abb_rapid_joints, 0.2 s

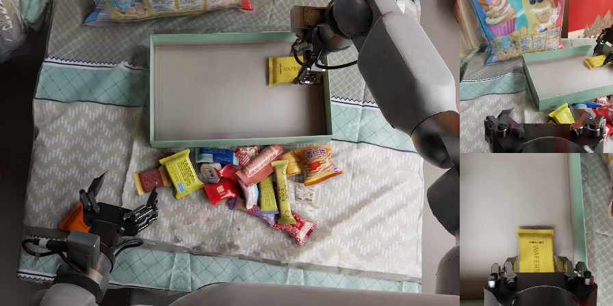R joints -14 75 -27 40 -21 -7 -66, 557 -92 18, -2 28 -96, 99 11 0, 59. L joints 114 -72 -25 -123 -11 15 -4, 285 194 143, 78 -14 -60, -17 -99 1, 88. Camera 117 9 1176, 21 1 -98, 7 -100 0
T_ROB_R: MoveAbsJ [-13.7,74.6,-27.3,40.3,-20.9,-6.8,-65.9], vmax, fine, tool0;
T_ROB_R: g_MoveTo 59.0;
T_ROB_L: MoveAbsJ [113.7,-72.0,-25.3,-123.5,-11.1,15.5,-3.9], vmax, fine, tool0;
T_ROB_L: g_MoveTo 87.8;

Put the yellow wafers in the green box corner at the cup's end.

T_ROB_R: MoveAbsJ [-13.6,74.4,-27.2,40.7,-20.7,-7.4,-66.0], vmax, fine, tool0;
T_ROB_R: g_MoveTo 69.3;
T_ROB_L: MoveAbsJ [113.8,-73.6,-28.1,-125.3,-17.4,22.3,-3.6], vmax, fine, tool0;
T_ROB_L: g_MoveTo 75.3;
